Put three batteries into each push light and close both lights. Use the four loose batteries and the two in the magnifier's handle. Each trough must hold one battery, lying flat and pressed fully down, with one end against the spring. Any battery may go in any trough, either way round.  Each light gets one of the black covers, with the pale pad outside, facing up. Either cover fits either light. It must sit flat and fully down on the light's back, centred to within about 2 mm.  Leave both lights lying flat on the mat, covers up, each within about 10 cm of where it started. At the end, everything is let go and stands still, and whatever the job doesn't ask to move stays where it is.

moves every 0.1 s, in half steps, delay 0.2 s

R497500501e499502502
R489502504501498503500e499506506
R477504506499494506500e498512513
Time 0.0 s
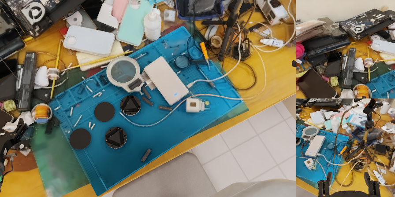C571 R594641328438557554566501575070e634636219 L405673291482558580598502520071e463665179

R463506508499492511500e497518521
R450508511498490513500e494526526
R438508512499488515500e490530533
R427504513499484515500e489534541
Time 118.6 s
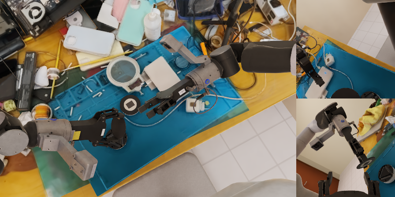C571 R498660296417500444472587541069e613613307 L483672288578559523477560423066e409600205

L519482498499482466500
L518482500499480466500
L516484499499480466500
L512482497501482467500
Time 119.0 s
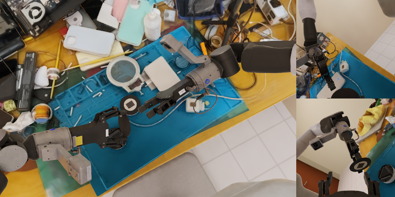C571 R498660296417500444472587541069e613613307 L487668288586538534503563422066e409605200

L510482498501482467500
L510482498499482466500
L508484497499482466500
L505484498501480467500
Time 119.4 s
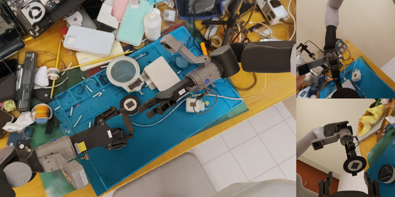C571 R498660296417500444472587541069e613613307 L489663289587517546528560425066e410609197

L504482497501480467500
L504492495498490481500
L504502497498498495500
Le502508492
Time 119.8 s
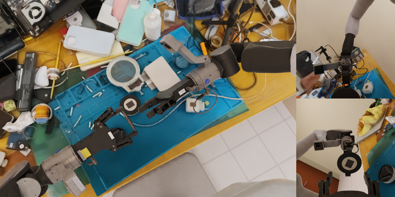C571 R498660296417500444472587541069e613613307 L489660289583500556548553430066e410612195

Le502508492
hold
hold
R493500496
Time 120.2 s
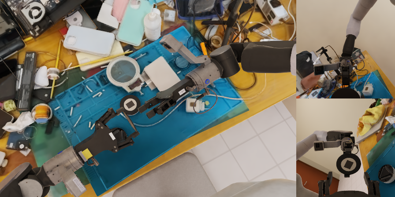C571 R498660296417500444472587541069e613614307 L490660288583500556548552429066e410613194

R486502493497500501500
R482500491
R482502491499502502500
R485500495
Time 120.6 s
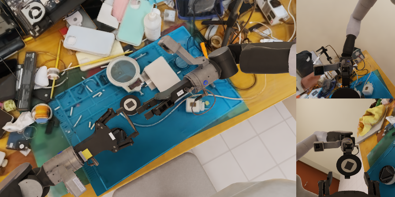C571 R496660294417499444472587540069e612614308 L490660289583500556548552430066e410614194

R492500494
R491498496
R489498495
R488498492
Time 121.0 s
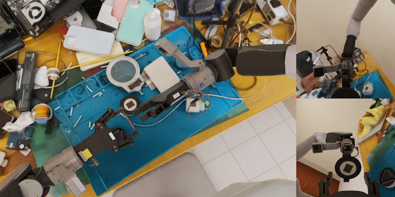C571 R493660294417499445472587540069e610615308 L490660289583500556548552430066e411614194

R490498493
R492498494
R491498496
R491498496
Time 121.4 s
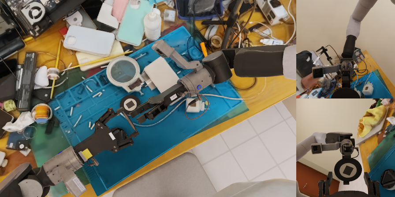C571 R492660292417499445472587540069e610615308 L490660289583500556548552430066e411614194

R493498496
R496498498
R496498498
R495498497
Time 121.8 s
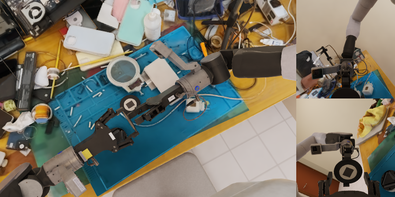C571 R490660292417499445472587540069e609616309 L490660289583500556548552430066e411614194

R494498495
R494498495
R493498496
R493498496
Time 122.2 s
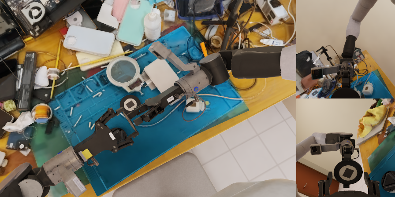C571 R490660291417499445472587540069e608616309 L490660289583500556548552430066e411614194

R495498497
R495498497
R495498497
R495498497
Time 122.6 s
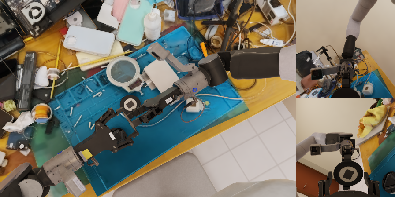C571 R489660290417499445472587540069e608616309 L490660289583500556548552430066e411614194

R496498498500500500495
R498498499500500500495
R500498500500500500492
R500498500499500502492
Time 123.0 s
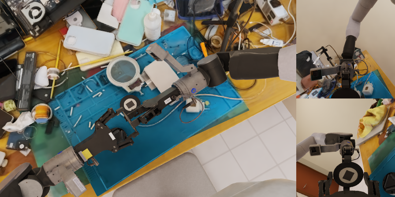C571 R488660290417499445472587540066e608616309 L490660289583500556548552430066e411614194

R498498499499500502495
R500498500500500500495
R500498500500500500506
hold
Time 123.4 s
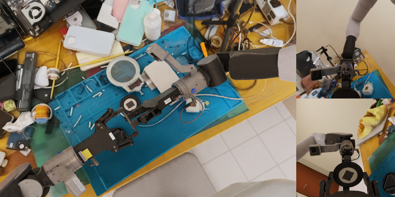C571 R488661290416499445472587540065e608616309 L490660289583500556548552430066e411614194

hold
hold
L500500500500500500514
L500500500500500500505
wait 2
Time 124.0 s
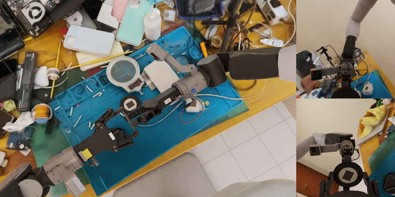C571 R488660290417498445472587540065e608616309 L490660289583500556548552430069e410614194

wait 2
L477500484
L453500468
L437502460495498506500
L435500459492498512500
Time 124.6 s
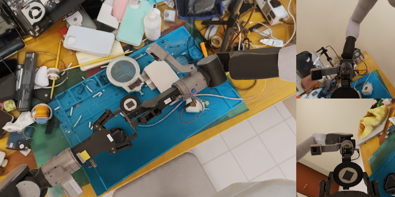C571 R488660290417498445472587540065e608616309 L485660286583499556548552430069e410612190

L441496462494500513500
L442494463491500513500
L441492460490500515500
L456490472495498511500
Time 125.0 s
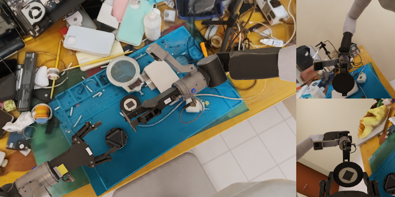C571 R488660290417498445472587540065e608616309 L474660277583510555543551426069e411606180

L461490479495498511500
L467490477492500512500
L467488482494500513500
L476486486495500511500
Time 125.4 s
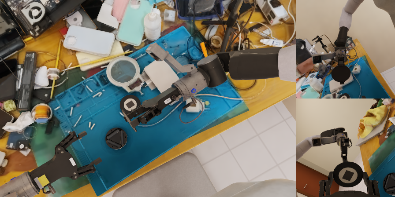C571 R488660290417498445472587540065e608616309 L465659272581521555539550423069e413601172

L481486489495500511500
L485486490496500509500
L487486494496500507500
L493490496
